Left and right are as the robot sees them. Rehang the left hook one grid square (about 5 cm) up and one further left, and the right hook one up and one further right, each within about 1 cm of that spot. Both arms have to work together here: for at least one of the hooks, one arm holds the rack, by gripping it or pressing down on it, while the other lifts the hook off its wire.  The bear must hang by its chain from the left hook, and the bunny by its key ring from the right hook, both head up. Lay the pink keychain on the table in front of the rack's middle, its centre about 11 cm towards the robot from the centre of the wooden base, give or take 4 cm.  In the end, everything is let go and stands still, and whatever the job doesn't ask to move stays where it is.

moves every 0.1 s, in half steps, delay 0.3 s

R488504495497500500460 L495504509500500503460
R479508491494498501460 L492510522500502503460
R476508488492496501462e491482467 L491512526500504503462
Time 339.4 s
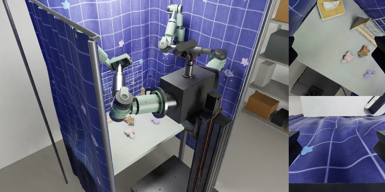C535 R576677660503600500438502578077e545650619 L414677529483595526522478595078e459651551

R478508489493498499482e491474461 L491512524502502501482e535498505
R476506488493498499500 L491512524503502503500e537498505
R473508488492498501500 L491510526
R473508488492496501500 L491512526500502503500
R478506489493496499500e496478471 L492512522500502503500
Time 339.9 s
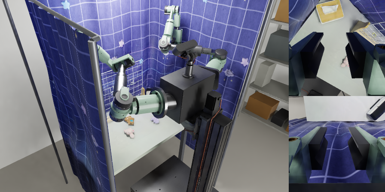C535 R571678658503600494437507578026e544648615 L411679533480594527523478595027e463653551

R478506489493498499500e494472466 L494512523502504504500
R473506488493498502500 L492512525
R473508488493498502500 L491514526500502503500
R478508489493498499500 L491512524
R478508489493496499500e498478477 L495514522502504504500
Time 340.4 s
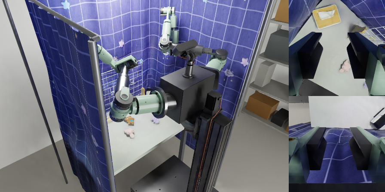C535 R564681655504599487436512576028e543645610 L408681539477593528525478594029e468656552

R476508488492496501500e499470473 L498516524502504504500
R473506488492498501500 L498518524500504503500
R475506490494498501500 L498516522500504503500
R478508489494498501500 L502516523502504504500
R476508488492498501500e501476486 L504518524502504504500
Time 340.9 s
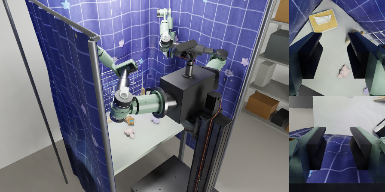C535 R558683652504598480435518573028e542641607 L406684545473592529527478594029e467663552

R473508488492498501500e503470484 L504520524502504504500
R475504490494496501500 L505518522502504504500
R476506491493498499500 L508518522499506504500
R476508488492498501500 L508520522499506504500
R476508488492498501500e505474491 L509520520502506504500
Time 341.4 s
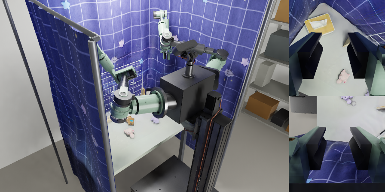C535 R552685649505596473433523571028e543638604 L406687551470590531530478593029e465674550

R478508489494498501500e506470489 L509518518502504504500
R476506491494498501500 L510518519502504504500
R474508491493500502500 L512520520501506506500
R474510491493500502500 L512522520499506504500
R478508489494500501500e507478498 L510520519500506503500
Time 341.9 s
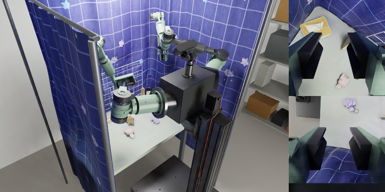C535 R546687647506594467432528568028e543635604 L407691557467588533534479592029e463684548

R478510492493500502500e507474498 L512518517502506504500
R475510492493500502500 L513518519502506504500
R475512492495502503500 L513520519499506504500
R476510491495502503500 L513518516499504504500
R477512494495502503500e506484502 L513520516502504504500
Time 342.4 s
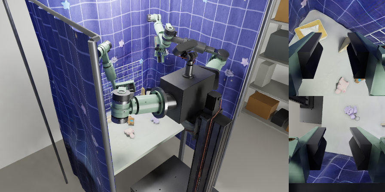C535 R540690644505592461433532567028e544632604 L410695562464586536539479590029e462694544

R477514494495504503500e506482502 L514520517502506504500
R477512494495504503500 L516520518499506504500
R478512495496504505500 L513518516499506504500
R477514497496506505500 L514518514502506504500
R477516497496506505500 L516520516502506504500
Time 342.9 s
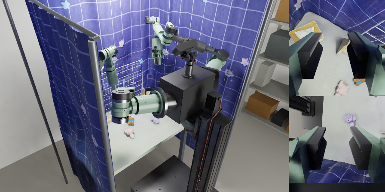C535 R534694643502590456434534567028e545630606 L413699567461584538543480588029e462702541

R477518497496506505500e503490500 L517520517499506504500
R478516495497506503500e504486498 L514518514500504503500
R478514498498508506500 L514518514502504504500
R479516501499512507500 L516520516501506506500
R479518501499512507500 L517520517499506504500
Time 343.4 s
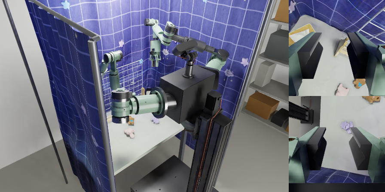C535 R528698642496588453436534569028e545630607 L416702572459582540548482586029e463709537

R480518499498510506500 L514518514500504503500
R482520500499512507500 L514518514500506503500
R482520503501514508500e502486491 L517520514501506506500e488526477
R480522502502514507500e505482491 L519520515501506506500e485526477
R483518502501512506500 L514520511499506504500
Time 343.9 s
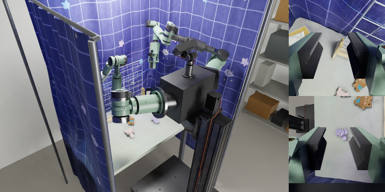C535 R523702642487587453441532575028e545630607 L420706576457579543552483584029e463715532

R485518503501514508500 L515518513500504503500
R485522506502516510500 L517518514500504503500
R485522506502518507500 L517520514502506504500e475520477
R485520506502516507500e503480490 L515518513502504504500e462518477
R486520507504516508500e506474489 L511520512498506506500
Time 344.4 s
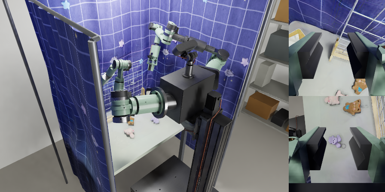C535 R519708644475586456450527582028e545628605 L424710581455576546556484581029e462720528

R488520508504518508500 L516520516499506504500
R488522508504518508500 L517520514500504503500
R489518507504516508500 L515516513500504503500e471510481
R491518505504516508500e507476488 L515516513501504506500e460508480
R491520508504518508500e509470489 L513520513499506507500
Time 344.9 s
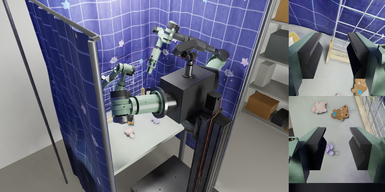C535 R515714646462585463462522590028e546626602 L428714585453573549560486579029e459725523

R490518510505520509500 L517520514499506504500
R491516508505516507500 L514518511500504503500e476506485
R492518506505516507500e508478491 L515518513502504504500e467504483
R492520506505518507500e512470495 L513518513501506506500
R491518508504518508500 L515520513499506504500
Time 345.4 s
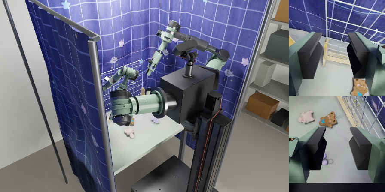C535 R513720649451583473476517596028e546623600 L432717590452571552564488576029e456727519

R492516506504516508500 L514518511499504504500
R494516508505516507500 L515518513500504503500e475498490
R494518508505518507500e513470500 L517518514502504504500e468496489
R492520506505520507500e518462507 L513518513499506507500
R494512508502518507500 L514516511499504504500
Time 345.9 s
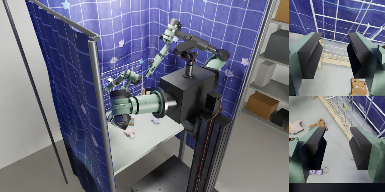C535 R511725651442580485490511599028e547619598 L436721594451568555567489573029e452729516

R495514506503516505500 L514518511500504503500
R494518508505518507500 L515518513502504504500e481498492
R493518505505518507500e515474510 L517520514501504506500e477494494
R496516505503516505500e522464521 L511516512499504504500
R495512503502518507500 L514516511499504504500
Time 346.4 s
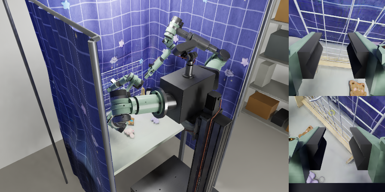C535 R509729654436577498506507600028e549615597 L440725598450565558571491570029e449730514

R495514506505520507500 L515518513501506506500
R496516505505520507500e506488505 L517520514502506504500e485498496
R496516505503516505500e512482517 L514518511500504503500e483492499
R498512506502516504500 L510514510499504504500
R499510504503516503500 L511512512
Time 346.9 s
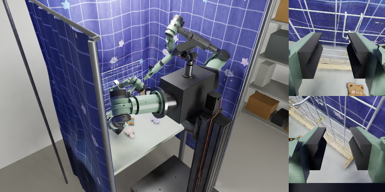C535 R508734655432573513522504597028e550613597 L445729602450561561574494567029e446730512

R499510502503514503500e505490507 L511514509500502503500
R499510502503512503500e510486519 L509514508500502503500
R500506503502512504500 L511512506500502503500e487492503
R500506500503510503500 L509510505499502502500e483488504
R502508501503514503500e500498500 L503506503
